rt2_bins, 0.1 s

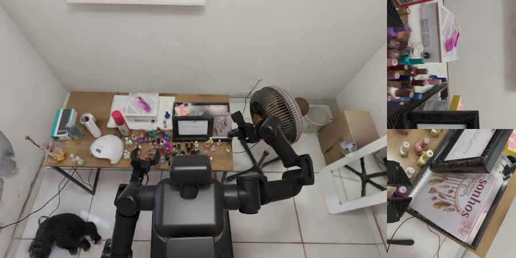R 435 -257 168, 43 26 -86, 54 -84 2, 16. L 375 244 125, 95 -12 -29, -14 -99 -3, 108. Camera -197 -9 1361, 49 -1 -87, -3 -100 0

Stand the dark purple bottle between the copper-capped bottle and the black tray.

0 128 126 111 126 128 128 255 128 128 128 128 128 128 0
